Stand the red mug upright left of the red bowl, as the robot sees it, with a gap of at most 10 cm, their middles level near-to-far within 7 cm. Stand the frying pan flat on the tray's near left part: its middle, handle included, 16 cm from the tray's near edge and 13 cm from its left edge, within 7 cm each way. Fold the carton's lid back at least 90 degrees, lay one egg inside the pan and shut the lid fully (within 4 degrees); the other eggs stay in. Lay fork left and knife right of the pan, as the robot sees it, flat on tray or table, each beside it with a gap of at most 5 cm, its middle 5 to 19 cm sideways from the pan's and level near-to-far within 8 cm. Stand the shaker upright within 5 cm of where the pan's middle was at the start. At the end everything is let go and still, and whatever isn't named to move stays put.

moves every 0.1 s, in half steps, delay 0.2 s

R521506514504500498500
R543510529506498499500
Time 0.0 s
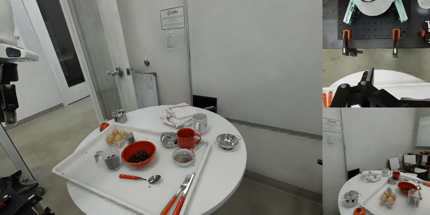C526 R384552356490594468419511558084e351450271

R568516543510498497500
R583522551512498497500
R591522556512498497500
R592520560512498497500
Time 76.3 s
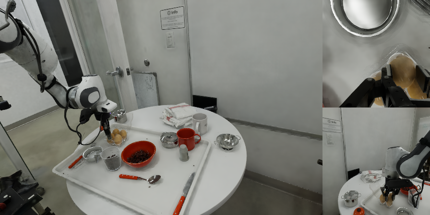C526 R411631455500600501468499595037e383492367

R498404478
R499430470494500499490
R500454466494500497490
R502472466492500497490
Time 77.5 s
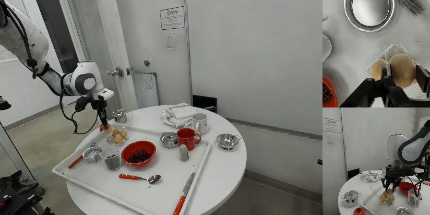C526 R411617453500600500467500594037e382483362

R502506502
R502506504
R501504506
R501504506
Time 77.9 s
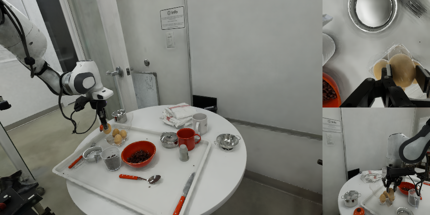C526 R411618452500600500467500594037e381482362

R501504506
R501504506
R501504506
R501504506
R501504506
R501504506
R501504506
R501504506
R501502506
R502502504
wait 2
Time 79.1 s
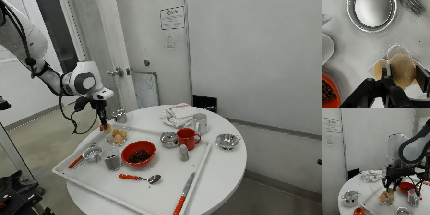C526 R411618453500600500467500594037e381483362

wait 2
R494474495
R491450489
R473436469500490500490
R456428445498480500490
R440430423498472502490
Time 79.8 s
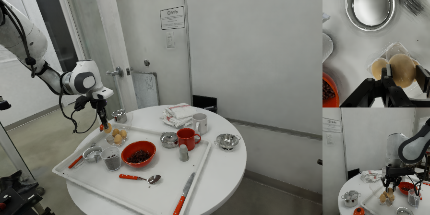C526 R410614454501600501466499594037e380480360

R430442406496466502490
R424452397498462504490
R428462398500464504490
R436496407500466502490
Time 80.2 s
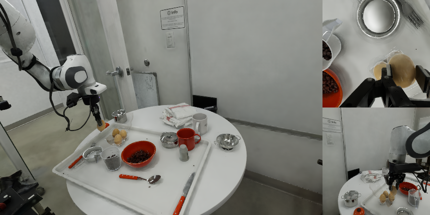C526 R402608445501600499452501588037e378473355

R445526416502468502490
R452548426502470502490
R466568444502478502490
R480576462500486502490
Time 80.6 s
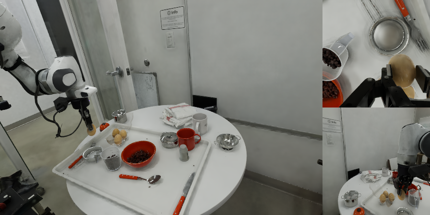C526 R395611437501600500442501581037e377469352

R490578479500492502490
R495566487502494502490
R497558494502494502490
R496548500502494502490
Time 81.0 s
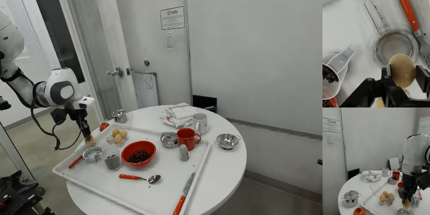C526 R392622432501600499439501579037e377472354

R498540502
R498534504
R498522504
R498518504
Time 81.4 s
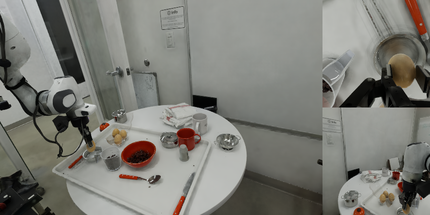C526 R392629432502600499438502579037e377476358

R498516504
R496516502
R496518502
R496520500
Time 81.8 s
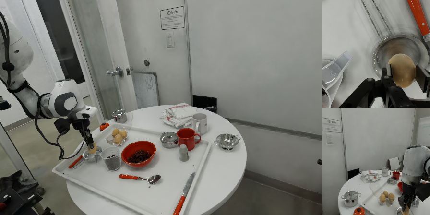C526 R392631432502600499438502579037e377478360

R498518500
R498512500
R498508502
R496502502
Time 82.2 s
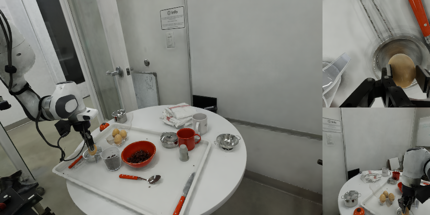C526 R392634432502600499438502579037e377480361

R496500502
R496500500502496504517
R496500500502496504517
R498500500502498504517
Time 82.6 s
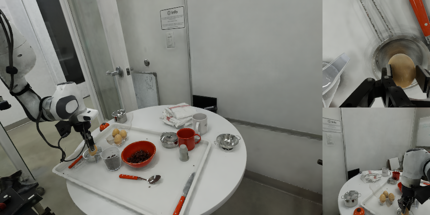C526 R392634432501600499437501578040e378480361

R498500498500500502511
hold
R496500498
R496500498
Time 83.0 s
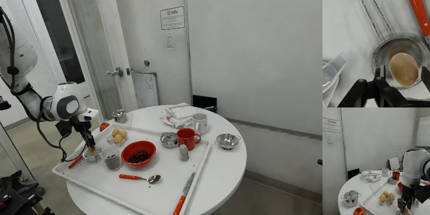C526 R393634432501600500437500578054e379480361

hold
hold
hold
hold
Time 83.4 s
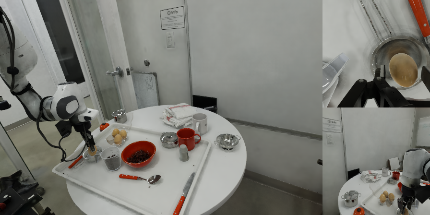C526 R392634432500600500437500578054e378480361

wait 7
R502474498
R502448498
R504404502
R506366505500498500500
R515342514502492496500
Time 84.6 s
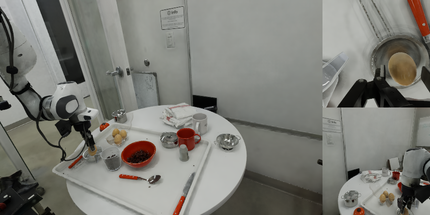C526 R393629434500600500437500578054e378476358

R522334518507486495500
R541352533507480491460
R555376546507478489460
R564420557507480489460
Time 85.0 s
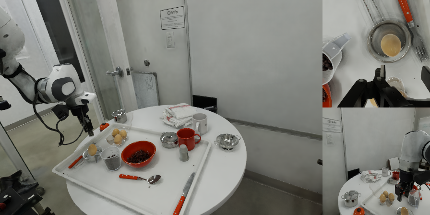C526 R395610440502600505434498575051e377469352

R569456568505480490460
R571482572505482490468
R572496578503482490477
R571506584503484490487
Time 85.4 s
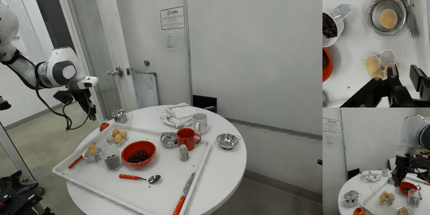C526 R404598449505599511426497567008e379467349

R571508588503484490500
R571508592505484490500
R572508594505484492500
R573506592505484492500
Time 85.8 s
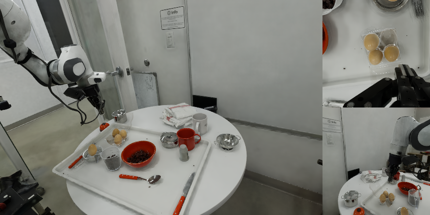C526 R413598460508599515421497562000e382473354

R572506594505484492500
R570506594505484492500
R568506596505484492500
R570506596505484492500
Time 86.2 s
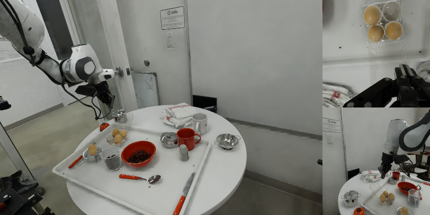C526 R422598472511598519417498556000e385481359

R572506596505486492500
R572506596505486492500
R572514594507486493500
R571522592507486493500
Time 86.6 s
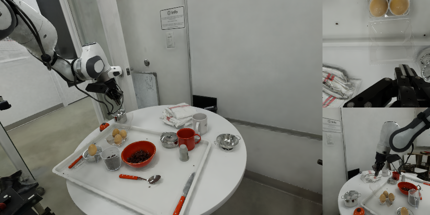C526 R430599482512597522414499550000e389489364

R557546570505490494500
R541560549502494496500
R529564531
R522556522
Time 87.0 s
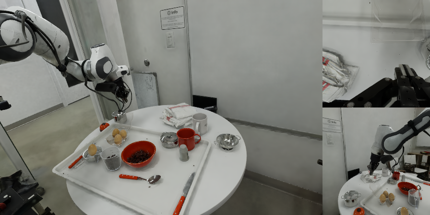C526 R436605491513596525411500545000e392502368

R522542518
R522526518
R522518516
R521516514
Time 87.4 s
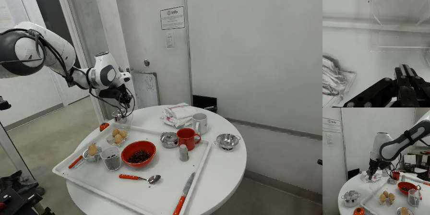C526 R436612492513596525411500545000e393509370

R519516512
R519514510
R519514510
R519514510
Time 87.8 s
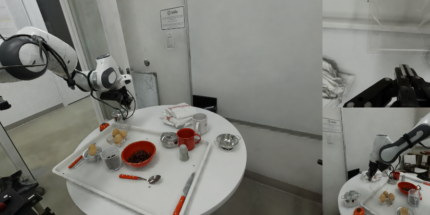C526 R436615492513596524411501545000e393512371

R521510510
R521506512
R521500512
R519498512
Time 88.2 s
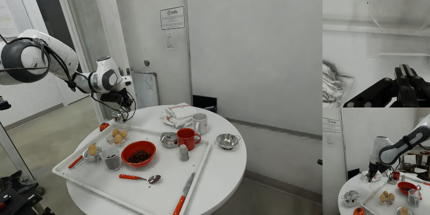C526 R436617492513596524411501545000e393513371

R519496512
R519498510
R517498508
R512500505
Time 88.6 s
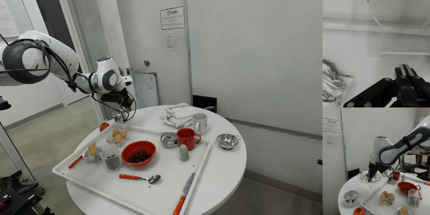C526 R437617493513596525410501544000e394514371

R506502505
R498500504
R496500504
R496500502
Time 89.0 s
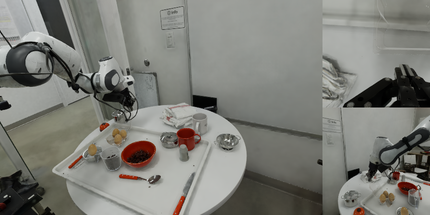C526 R439617494513596526410501545000e395515371

hold
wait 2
R500522500
R500542500
R502558502
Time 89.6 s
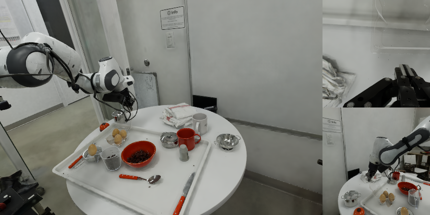C526 R439617494513596526410500545000e395517371

R504566504
R500550498500500500500
R497528490498500502500
R494500483494500503500
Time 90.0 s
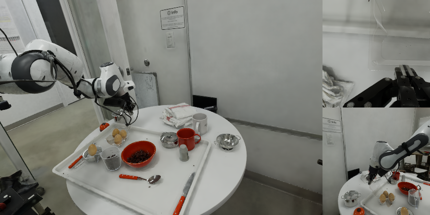C526 R438627493513596525411500545000e395521371

R490478477492502503500
R487464468487502505500
R480456458483500508500
R474448443479500510500
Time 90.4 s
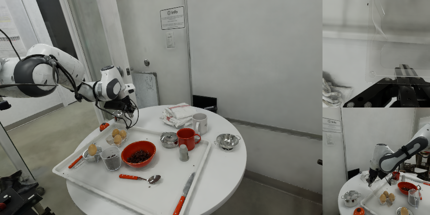C526 R438627492512596524411500545000e395521371

R469444434474500513500
R462442420470500515500
R459444411468500517500
R451452396470500517500
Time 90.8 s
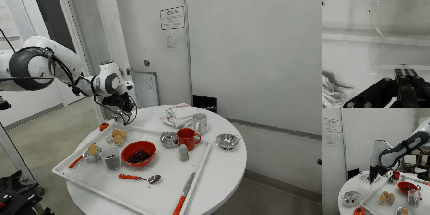C526 R435620487509598516411501545000e395515371

R446462386472500517500
R441470377474500517500
R439486373478500514500
R439498375485500512500
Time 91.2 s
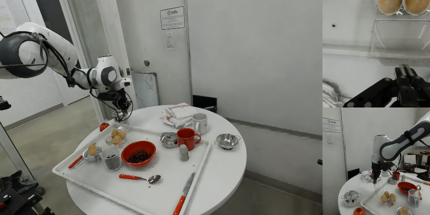C526 R430617477505600505411502545000e394505369

R444504381489502509500
R452504400493502507500
R461504413495502506500
R466502426497502506500
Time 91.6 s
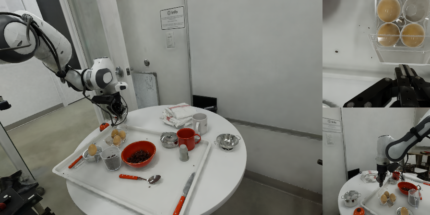C526 R424620466502600501410502544000e393497366

R471500437
R474498443
R477494451
R482476462
